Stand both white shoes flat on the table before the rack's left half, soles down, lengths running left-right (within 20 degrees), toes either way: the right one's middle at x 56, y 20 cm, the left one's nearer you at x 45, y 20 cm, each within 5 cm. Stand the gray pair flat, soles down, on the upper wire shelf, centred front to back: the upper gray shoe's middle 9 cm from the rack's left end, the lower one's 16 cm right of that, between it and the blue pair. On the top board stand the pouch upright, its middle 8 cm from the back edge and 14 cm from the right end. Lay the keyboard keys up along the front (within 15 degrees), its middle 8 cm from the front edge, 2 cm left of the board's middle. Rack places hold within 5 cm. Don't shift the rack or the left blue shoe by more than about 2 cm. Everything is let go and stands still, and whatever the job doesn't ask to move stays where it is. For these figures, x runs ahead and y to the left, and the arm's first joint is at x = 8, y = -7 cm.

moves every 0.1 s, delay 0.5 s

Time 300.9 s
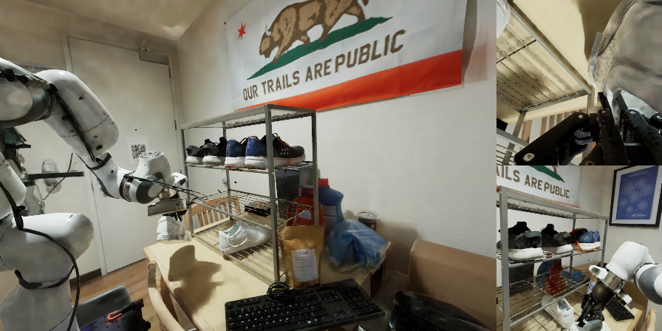C507 R419582464496585552403510476011e399471335

R479517509519478515490
R476521507522480516490e571597466
R475525503523485518490e563607462
R474525502523488519490
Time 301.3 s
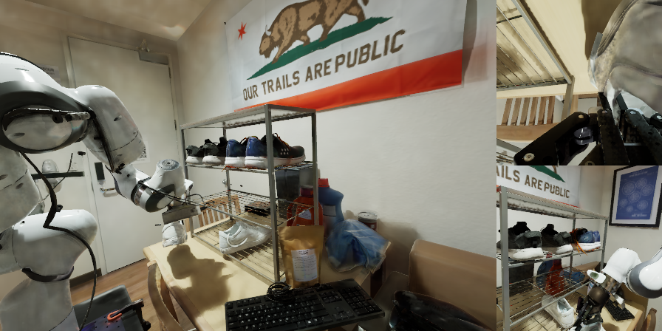C507 R418587466479580557412510453011e417480333

R476515505520492516490
R479508508516495513490
R484505510513497509490
R488506508509498506490
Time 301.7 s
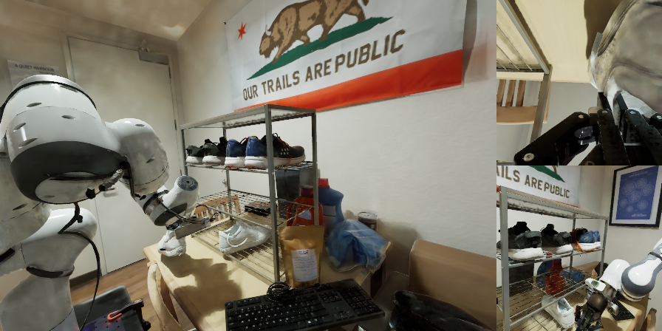C507 R416597466459568561422509438011e433498327

R491508507506498503490
R492507506504498502490
R492506507503498501490
R493505507
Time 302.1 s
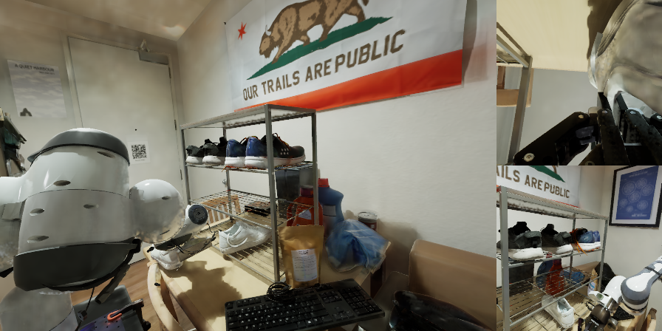C507 R411604464448552567424507435011e443519319

R493505506
R494505506
R494503505
R494504505
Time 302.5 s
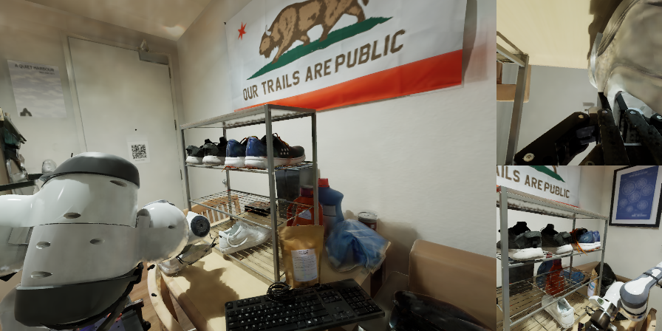C507 R411608465446549568425508435011e445526318

R494506505
R494506505501499500522
R494506505501499500522
R494506505501499500522
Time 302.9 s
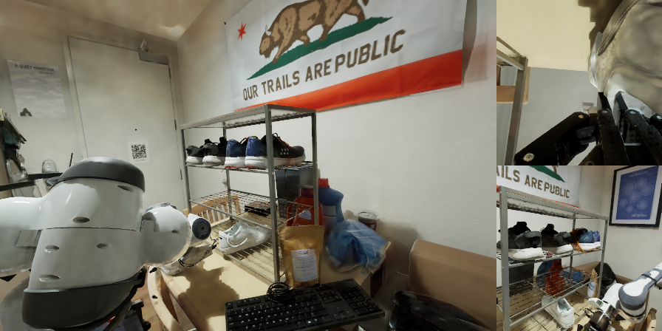C507 R411609465445548568425508434011e446527319

R495504504501500500513
R495503503501500499505
R496501502
R498500502
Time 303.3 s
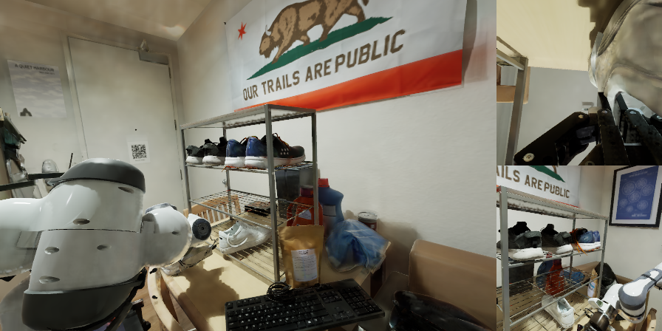C507 R410610465445548568425507434019e446528319

hold
hold
hold
hold
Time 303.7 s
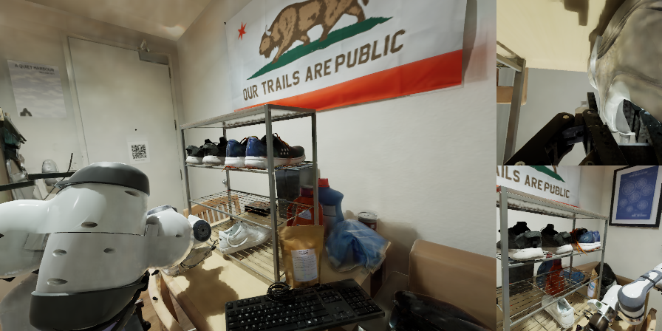C507 R409611466444548568426508434033e447529320

R499500498
R499500498
R499500498
hold
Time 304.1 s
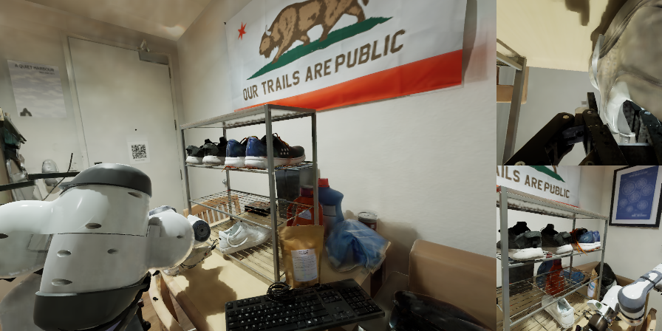C507 R409611467445548569425509434033e447530321

hold
hold
hold
hold
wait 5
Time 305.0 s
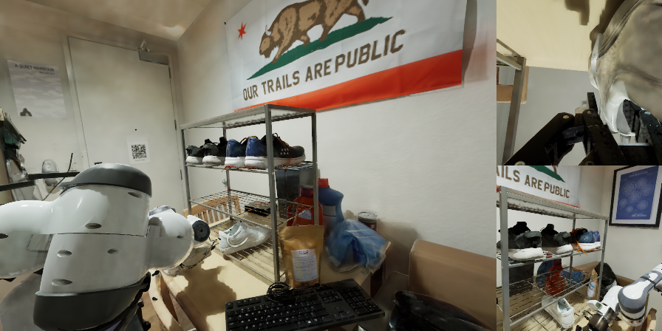C507 R409611467445547569425508434033e447530320

hold
hold
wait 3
R510481488
R519462476
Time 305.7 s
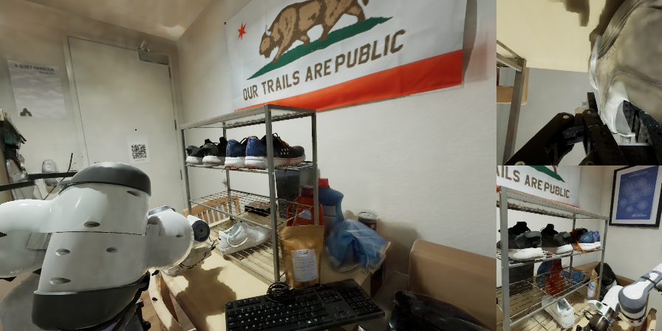C507 R409611466445548568425508434033e446529319

R526450471495504497507
R529448469489509495507
R521460476482513492505
R512473483478515491500
R507486491475515490500
R508492496475517489500
R511496499475518488500
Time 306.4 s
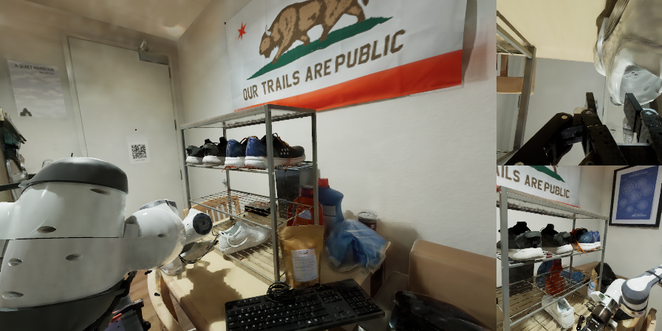C507 R417598462450549571422510438040e439522312

R515497499476519487500
R519497500477520486500
R521497500478520486500
R524496502480520484500
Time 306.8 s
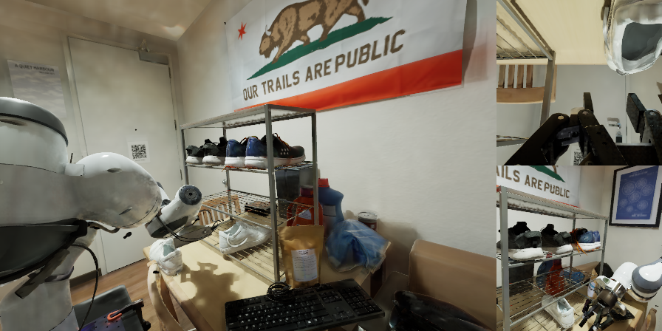C507 R420588458464565567414505449040e426501312

R525495504481520484500
R527494506483519482500
R529492508484519481500
R530491509485518480500
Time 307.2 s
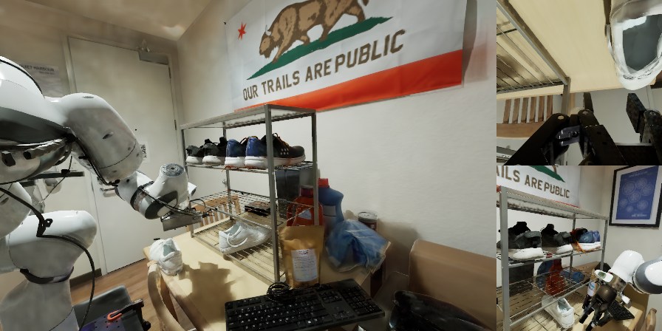C507 R421586458483582555407505464040e411480325

R531489510487517479500
R533488512489516477500
R534487514491516476500
R535486515494517476500
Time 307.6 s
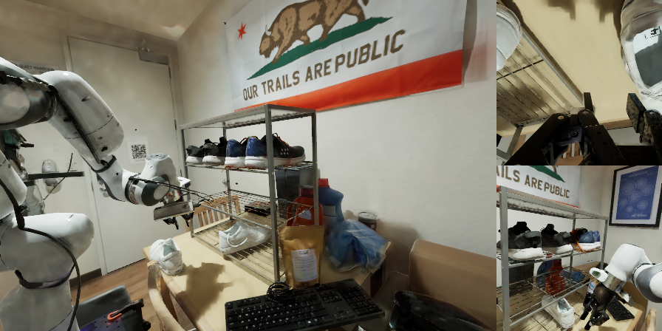C507 R425586457506591540403516480040e393469338

R536485517497518476500
R538484518503519478500
R538483520508520479500
R538483520514520482500
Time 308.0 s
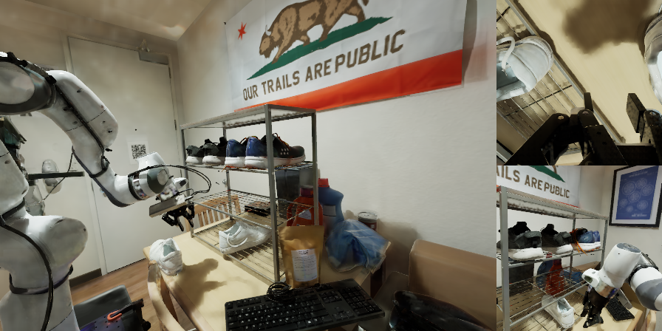C507 R431588456531592524406534491040e383465350

R537483519518520485500
R535482519522519488500
R533481518524519490500
R531480518526518491500
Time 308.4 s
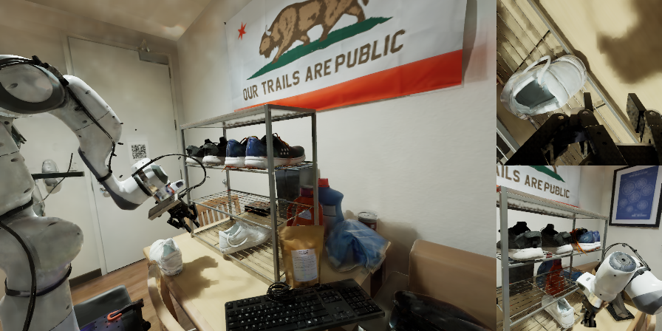C507 R439590457553584514415553505040e381465359

R529480518527517493500
R528480518528516493500
R529480517528515494500
R528480517527514494500
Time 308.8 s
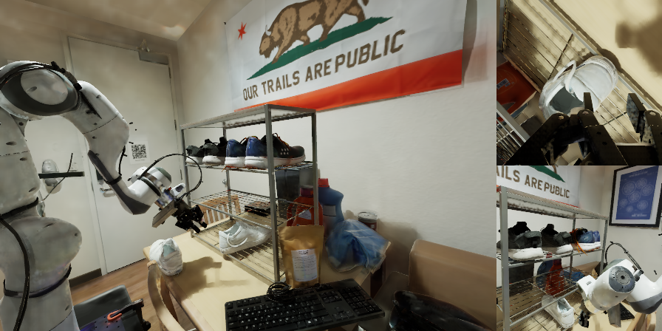C507 R447591458565574516425559529040e382465365

R527479517525513494500
R525479517522511494500
R520478517516508495500
R519478517514507495500
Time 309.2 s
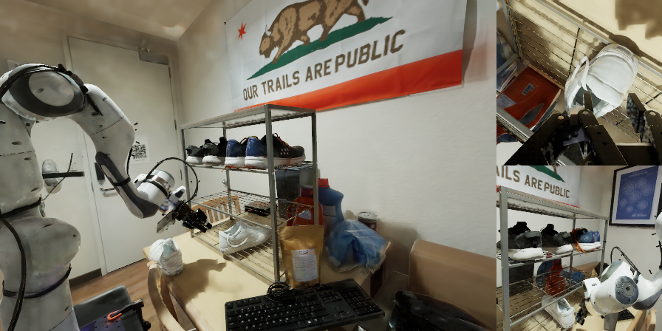C507 R452592459571567522434552554040e383466368

R519477517514507495500
R521477517516508495500
R520478516516507495500
R517478516512505495500
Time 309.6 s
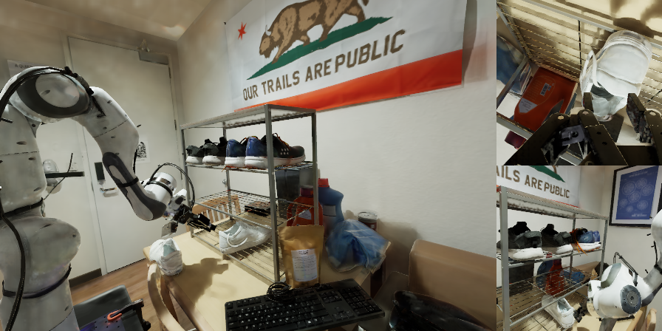C507 R457592459575561527442541570040e385466370

R514477516509503495500
R512476516506502495500
R511476516505501495500
R510476516505501496500
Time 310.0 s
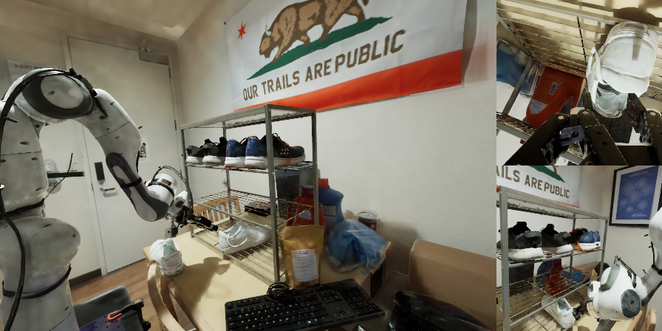C507 R459592459577557528447534578040e385467372

R510476516504501496500
R508479514504501496500
R504485509502500497500
R501492503
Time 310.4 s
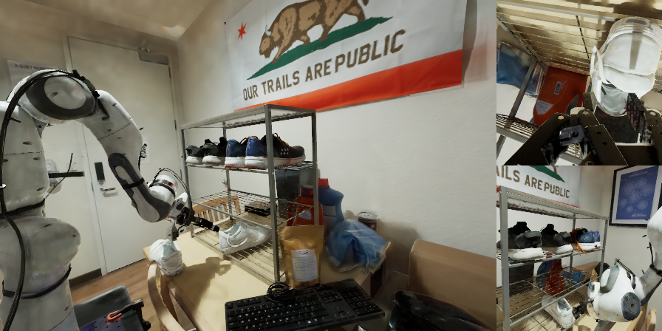C507 R460593459578556528449531580040e385467373

R499497499
R499499497
R499499497
R499499497
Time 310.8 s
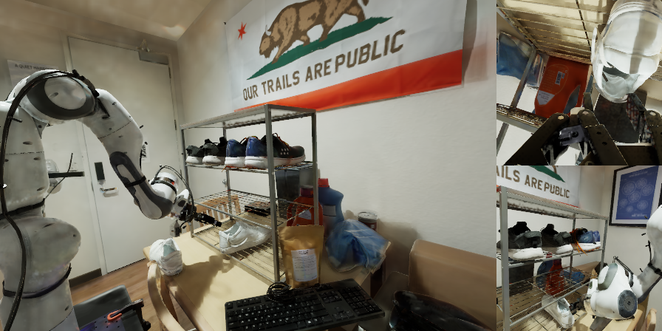C507 R463588464580552530450530581040e385467373

R499500497
R498501497
R498501497
R498501497
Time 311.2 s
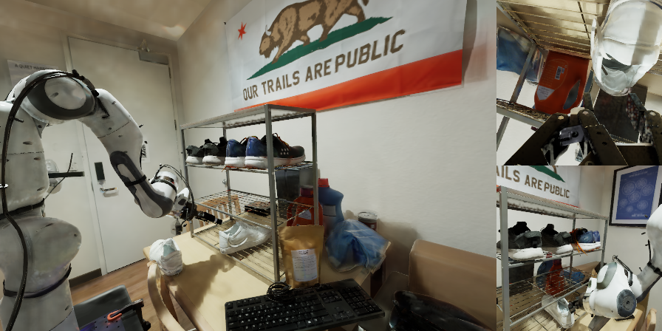C507 R463587464580551530450530581040e385467373

hold
hold
hold
hold
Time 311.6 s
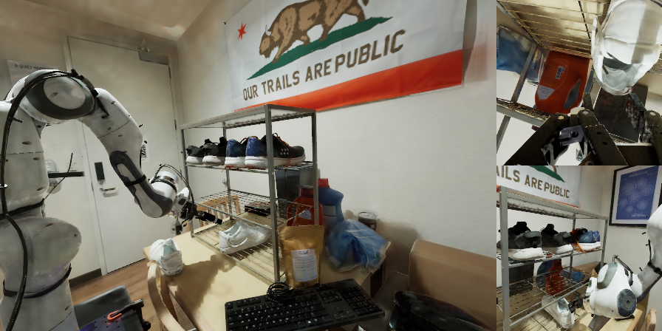C507 R463587464580551530450530581040e385467373

hold
R510507504
R519514507
R527521511500501500500
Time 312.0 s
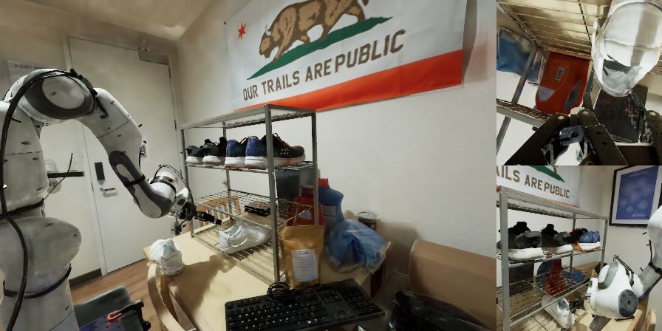C507 R463587463580551530450530581040e385467372

R533527517
R535532521
R535535523
R531534522502499502500
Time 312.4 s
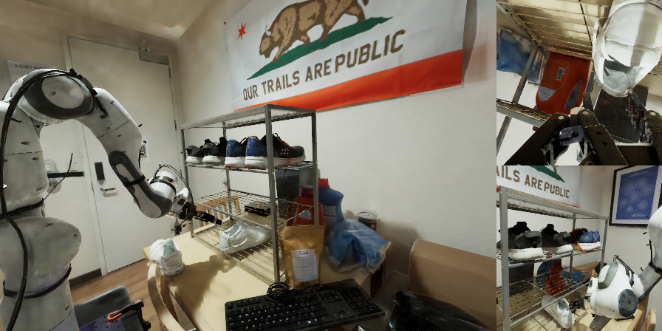C507 R464587463581552529451530582040e386467373

R528531520502499503500
R525529518502499503500
R524526517502498503500
R523525515502498503500
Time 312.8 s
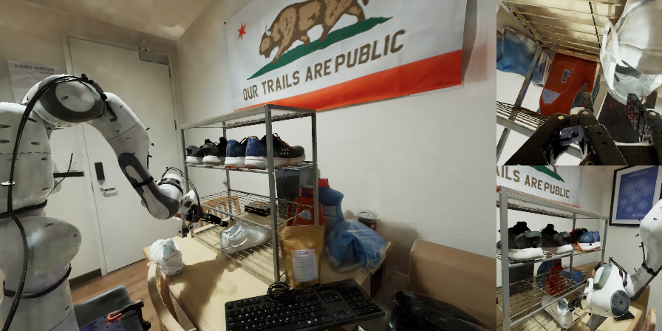C507 R472591464582550527453533582040e388470380

R521524514502499503500
R517521512502499503500
R513519511502499503500
R511517510502498503500
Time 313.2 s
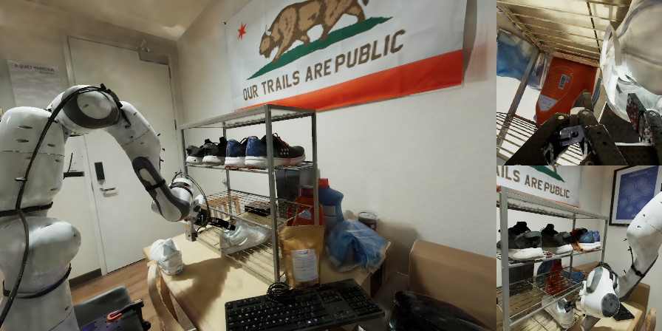C507 R478597468582550527453533582040e392473388

R510516509502498503500
R508514508502498503482
R507513507502499503482
R505512506502499503485
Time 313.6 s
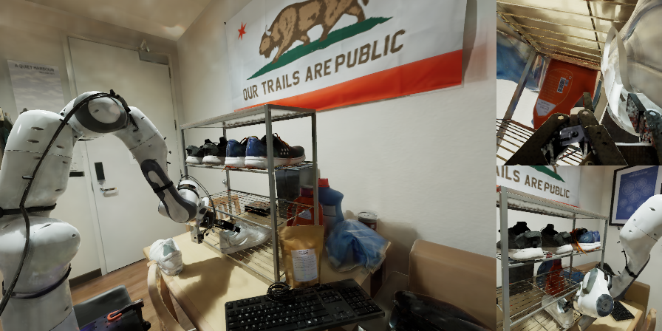C507 R482600469582550527453533582040e394476393

R504512506502499504494
R504511505502499503500
R504511505502499503500
R504510504502499503500
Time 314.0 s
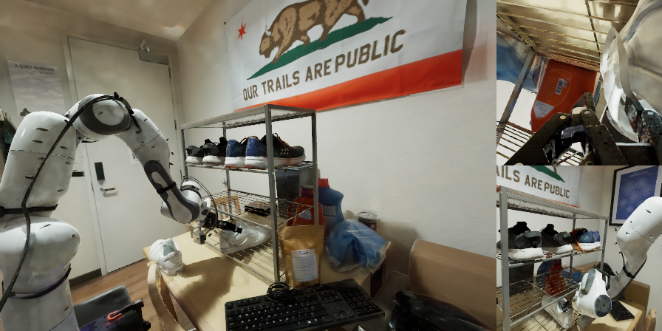C507 R484601470582550527453533582027e395477394

R503508503
R501505503
R500501503
R498499502
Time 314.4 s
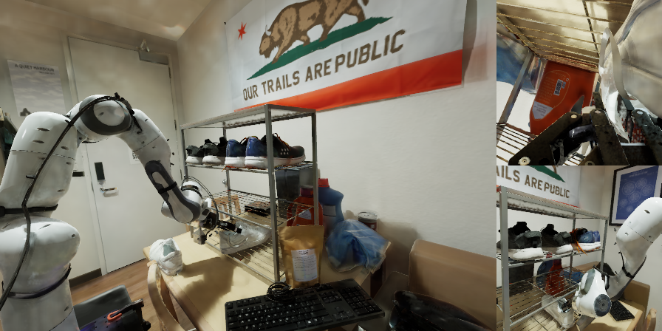C507 R484602471581551528452532582021e395478395

R498498501500500499478
R498498500500500499478
R499498499500500499482e503498495
R497498500500500500489e502498496
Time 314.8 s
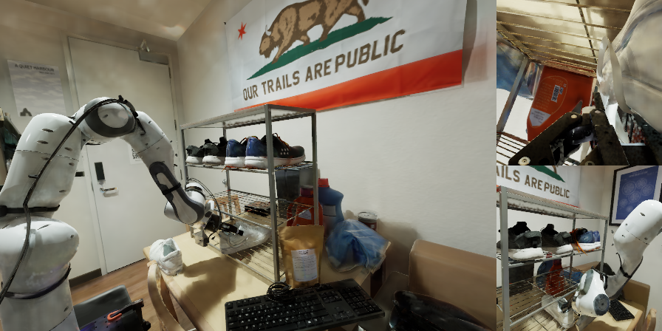C507 R485604471580552529451530582021e396479396

R497498500500500500490
R497499500499499499490
R497499500
R497499500
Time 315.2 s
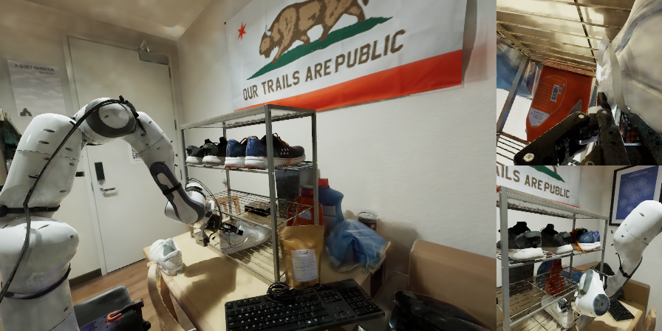C507 R486604472580552529451530582010e397479396

R497499500
R498499499
R489492495
R481486491
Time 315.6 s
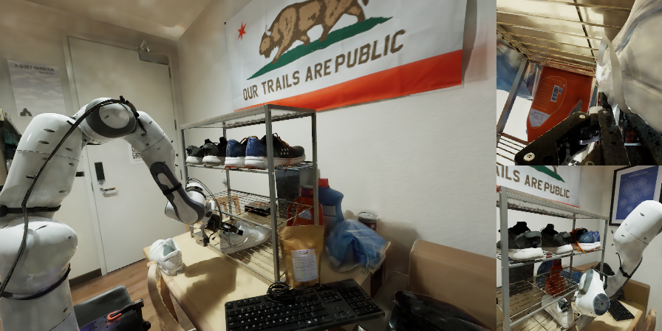C507 R486604472580552529451529582009e397479396

R473480487
R469474483
R470468480
R474463479501503498491
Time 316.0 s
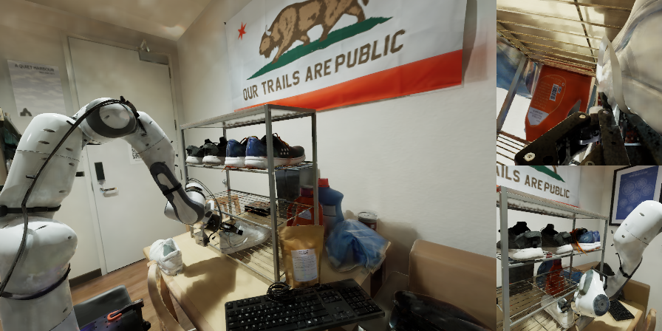C507 R485604472580552529451530582009e397479395

R485466482501503497491
R494473486501503497491
R501479489501503498491
R505484492501503498491
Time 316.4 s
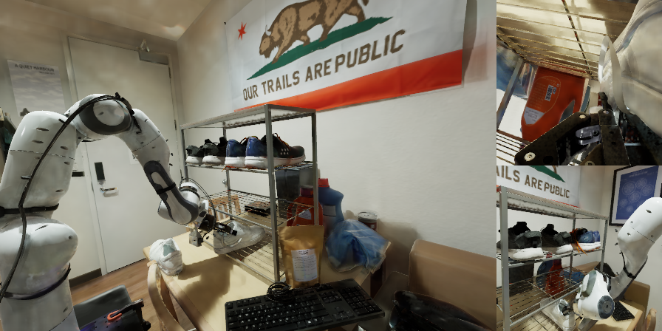C507 R476603470578554531448530580009e394476391

R506487494500503498491
R507487495500503498491
R506488496501503498491
R504491497
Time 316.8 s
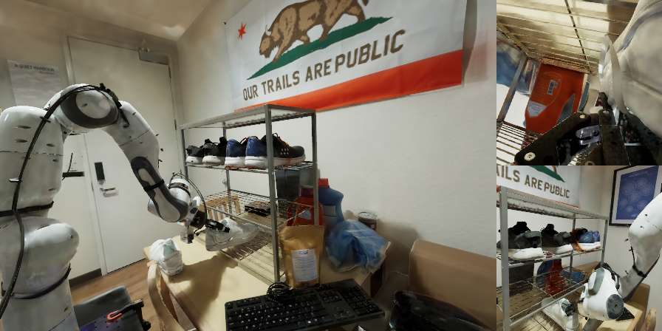C507 R471598467579554531448529580009e391472385

R502495498
hold
hold
hold
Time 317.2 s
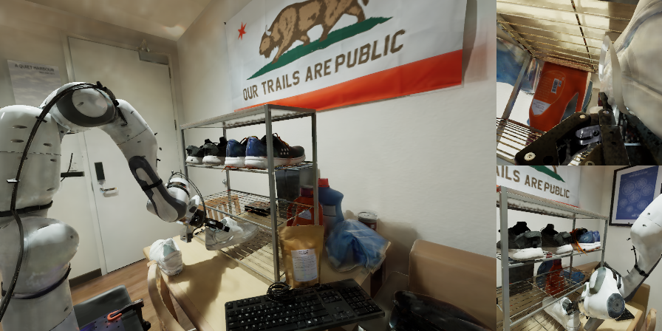C507 R472596466580553529450530581009e390471384

hold
hold
hold
hold
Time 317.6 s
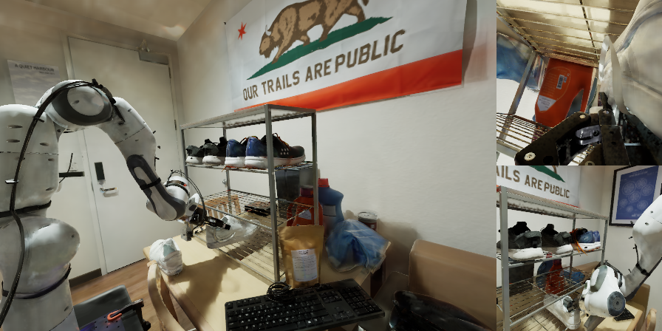C507 R472594465580552529451530582009e390470382

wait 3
R487500500502507500491
R473499499504514500491
R459498500506519499491
R449497500506520499491
R448496500506522499491
R451495500506523500491
R454496503504524500491
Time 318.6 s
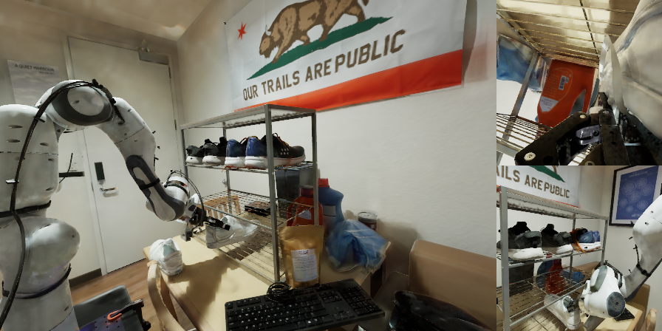C507 R471594465582551525457528586009e388470383

R457497509503525501491
R460500516501526501492
R462504522499526502491
R463506527497526501492
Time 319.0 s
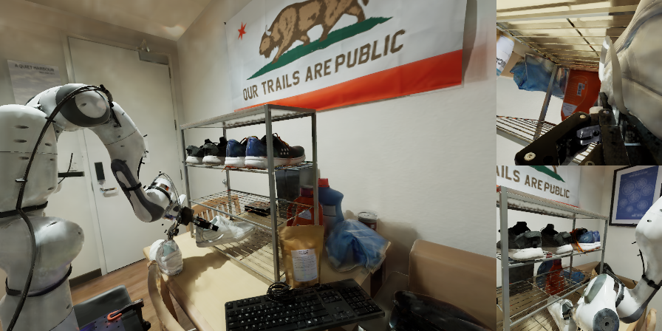C507 R455594464586550508478523595009e384471385

R463507530496526500492
R463507532495526499492
R462506533494526498492
R462506534493525497492
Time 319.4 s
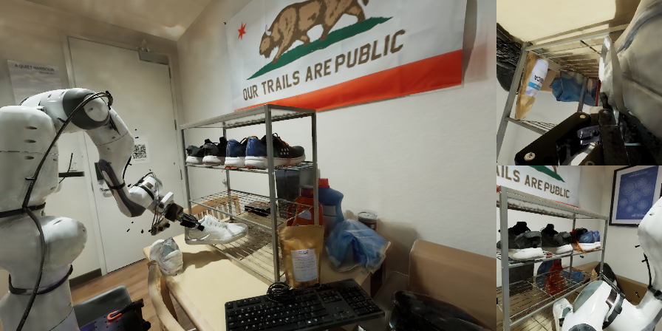C507 R441592464584552486504521598009e379473391

R462505535493525496492
R462508536493524496492
R463510537494522497492
R465516539495519499492
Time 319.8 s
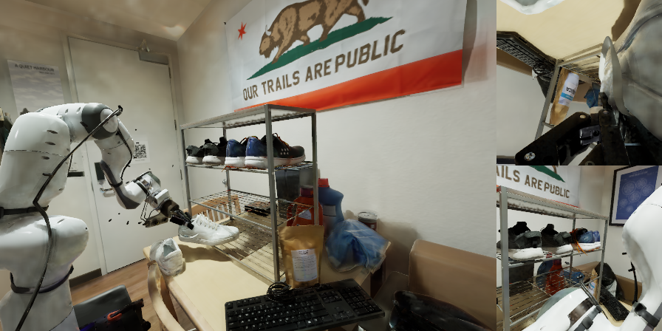C507 R429592469577552462529524592009e376480403

R467520540497516500492
R471526539498512502492
R476528536498508504492
R484525528499506503492
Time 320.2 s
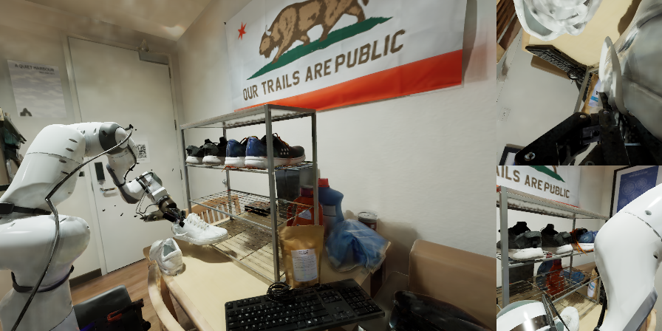C507 R416592476566547442550530581009e373493417

R490522521499504503492
R495520516499503502492
R498519511
R501518508
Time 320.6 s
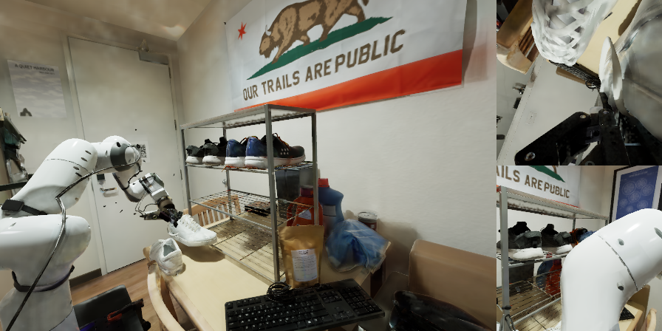C507 R406597485558547433558533574009e370508427

R502516506
R503514505
R504513504
R504512504
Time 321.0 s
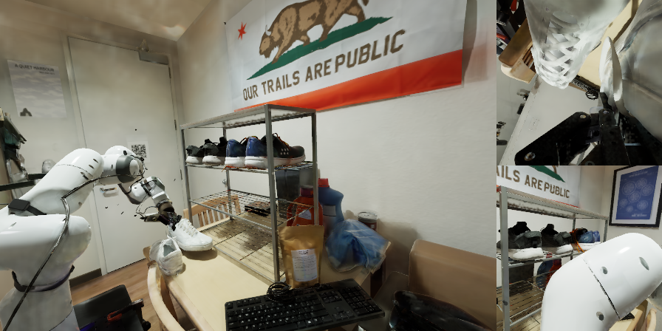C507 R402603489555548432559536573009e369517431

R504512504
R504511504
R504510504
R504507504501502499522
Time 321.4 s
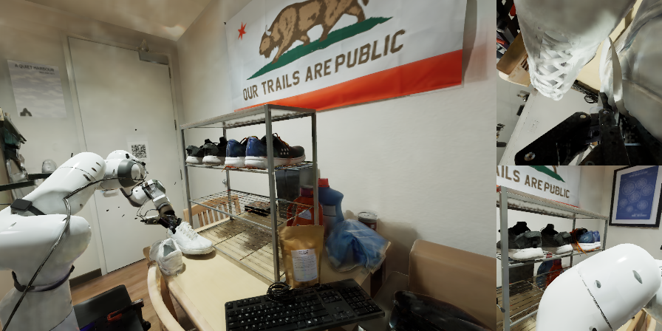C507 R402607489555548431559536572009e369521433

R504506504501502499522
R504504504501502499522
R504506504501501500513
R504508503
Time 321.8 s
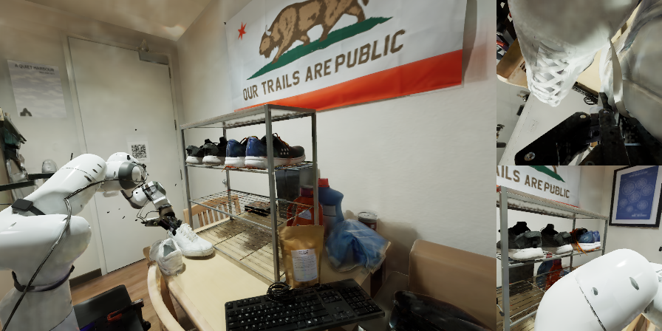C507 R402610489555547431559537572009e369523433

R504509502
R504508502
R504506502
R502503502
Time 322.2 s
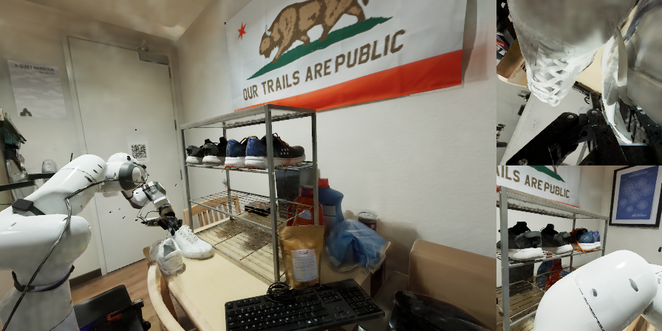C507 R402609490555547431559536572031e369524433

R502503501
R502503501
R502502501
R502502501
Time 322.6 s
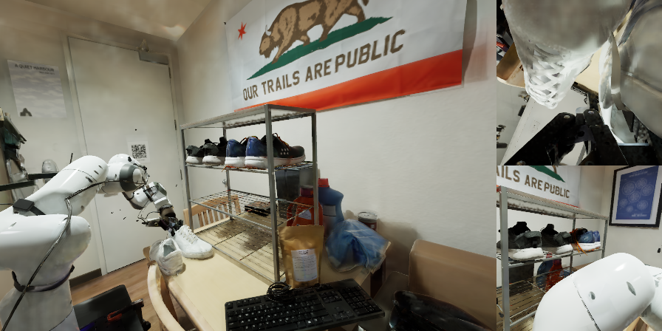C507 R402610490554547430560536571031e369525434

R502502501
R502502500
R501502500
R501502500
